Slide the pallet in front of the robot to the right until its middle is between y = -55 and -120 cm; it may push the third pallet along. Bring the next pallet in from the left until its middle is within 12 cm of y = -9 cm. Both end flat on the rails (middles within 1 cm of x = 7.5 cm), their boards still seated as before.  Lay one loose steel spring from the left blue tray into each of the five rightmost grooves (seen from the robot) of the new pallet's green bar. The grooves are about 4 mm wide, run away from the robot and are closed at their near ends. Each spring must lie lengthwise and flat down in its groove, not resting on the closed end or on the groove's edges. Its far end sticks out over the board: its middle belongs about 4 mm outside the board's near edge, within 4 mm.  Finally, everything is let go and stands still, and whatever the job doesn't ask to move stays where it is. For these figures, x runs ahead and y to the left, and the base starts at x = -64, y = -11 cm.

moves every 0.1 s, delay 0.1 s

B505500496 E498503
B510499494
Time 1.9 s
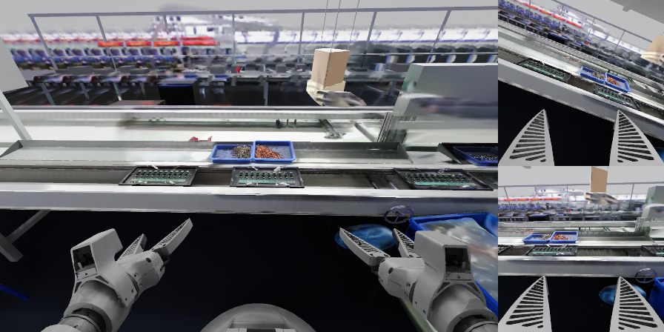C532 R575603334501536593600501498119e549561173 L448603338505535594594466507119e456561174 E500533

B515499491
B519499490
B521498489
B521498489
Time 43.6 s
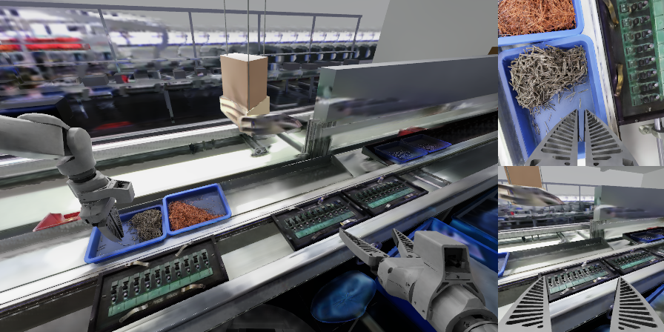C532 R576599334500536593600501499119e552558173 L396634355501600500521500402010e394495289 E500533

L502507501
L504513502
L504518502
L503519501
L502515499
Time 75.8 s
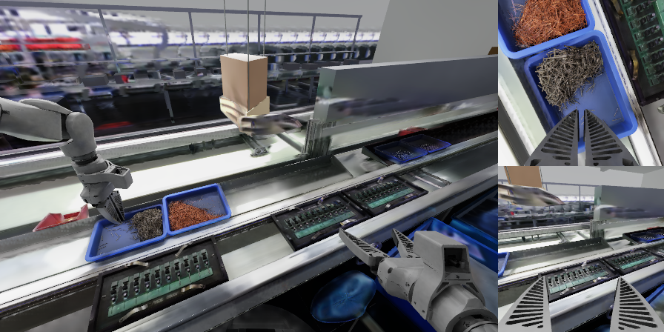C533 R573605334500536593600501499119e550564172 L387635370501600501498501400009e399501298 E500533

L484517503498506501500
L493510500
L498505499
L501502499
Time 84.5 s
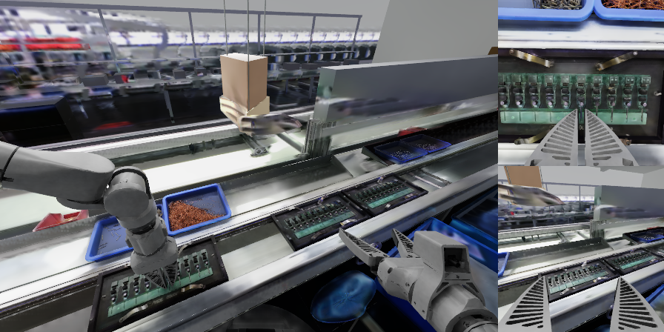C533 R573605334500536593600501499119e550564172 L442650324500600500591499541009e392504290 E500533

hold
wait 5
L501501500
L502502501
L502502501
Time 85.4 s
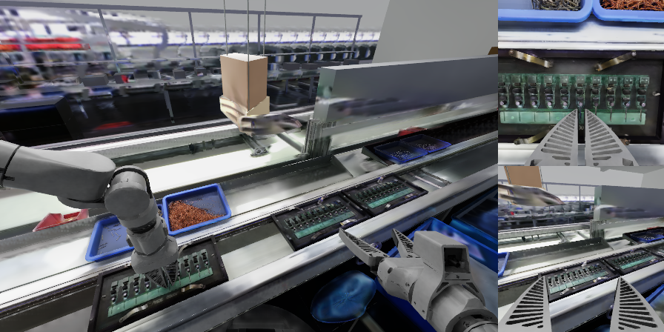C533 R573605334500536593600501499119e550564172 L443650325500600500591500541009e392504291 E500533

L502502501
L502501501
L502501501
L500500500
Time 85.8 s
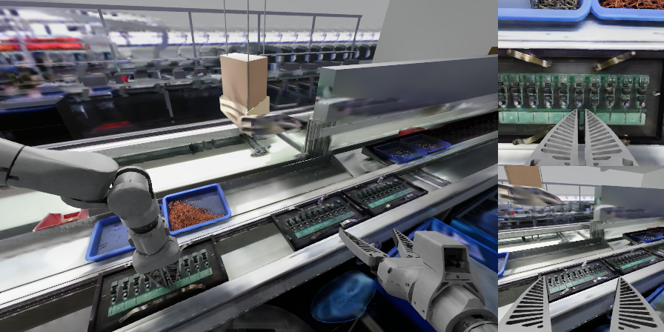C533 R573605334500536593600501499119e550564172 L443650325500600500591500541009e393504291 E500533

L498500499
L498500499
L498500501
hold
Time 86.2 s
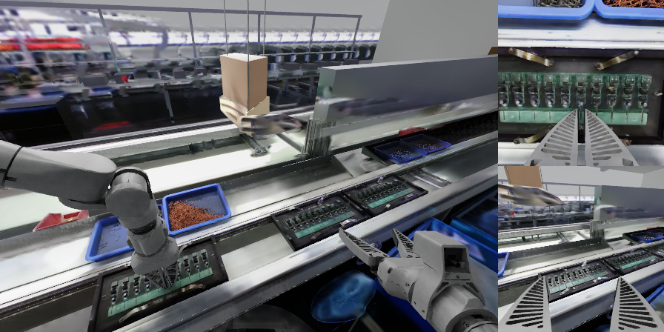C533 R573605334500536593600501499119e550564172 L442651324500600500591500542009e393504291 E500533

hold
hold
hold
hold
hold
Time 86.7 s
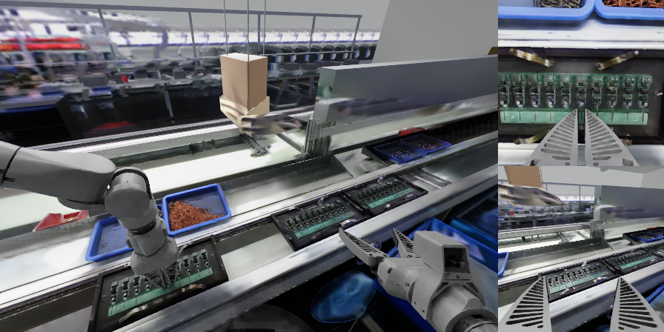C533 R573605334500536593600501499119e550564172 L442651324500600500591500541009e392504290 E500533

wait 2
L500495500
L500489500
L506480495
L513474489
L521474485500500500540
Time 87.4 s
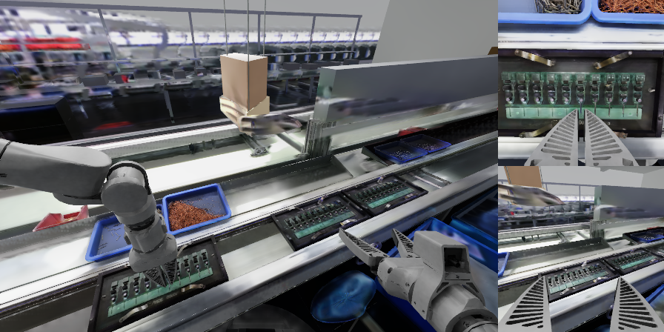C533 R573605334500536593600501499119e550564172 L443645323500600500591500541009e391502288 E500533

L525477482500500500540e505485500
L519485485500500500540e507486503
L511490490500500500540
L506495495500500500540
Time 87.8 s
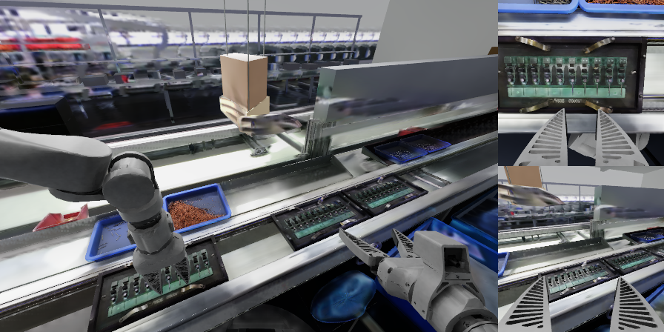C533 R573605334500536593600501499119e550564172 L451638317500600500591499541063e392498287 E500533

L502498497500500500540
L500500498500500501534
L499500499499499501520
L499500499499500500508
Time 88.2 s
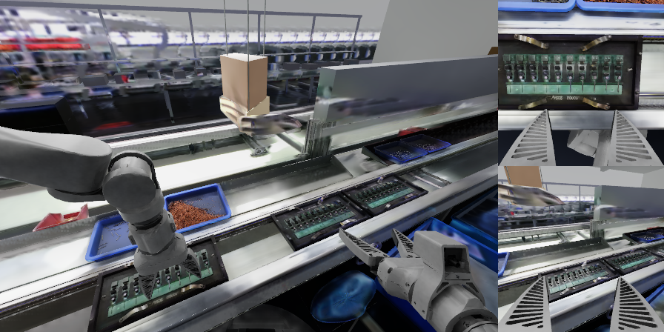C533 R573605334500536593600501499119e550564172 L453637317501600501591499540115e392497287 E500533

L498501497
hold
hold
hold
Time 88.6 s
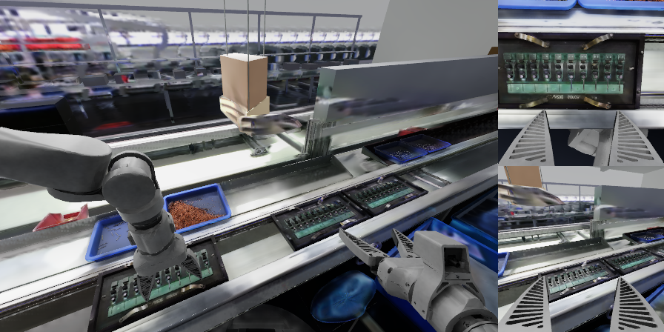C533 R573605334500536593600501499119e550564172 L452637316501600500591499541119e392497287 E500533

hold
hold
hold
hold
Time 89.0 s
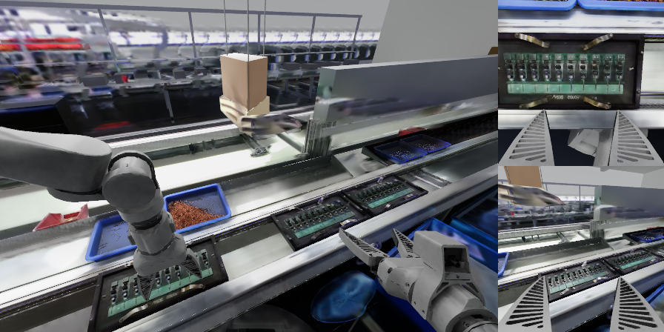C533 R573605334500536593600501499119e550564172 L452637316501600500591499541119e392497287 E500533

hold
hold
hold
hold
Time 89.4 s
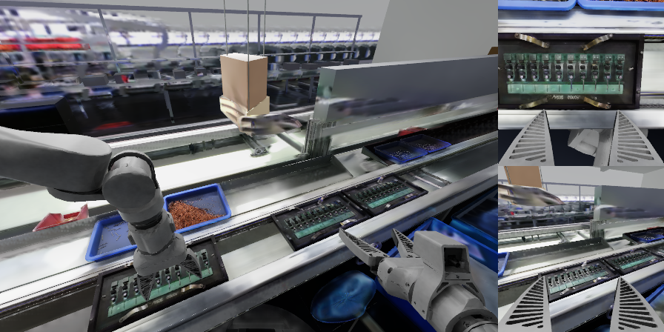C533 R573605334500536593600501499119e550564172 L452637316501600500591499540119e392497287 E500533

hold
hold
hold
hold
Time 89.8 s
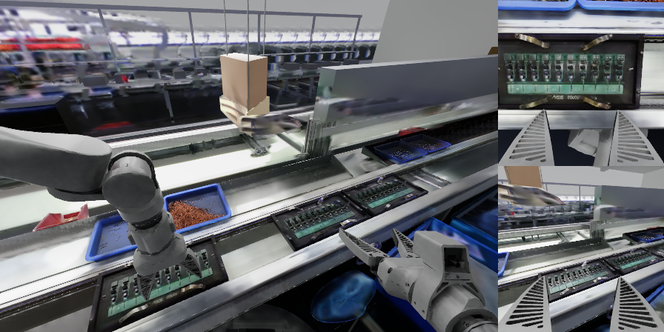C533 R573605334500536593600501499119e550564172 L452637316501600500591499540119e392497287 E500533

done
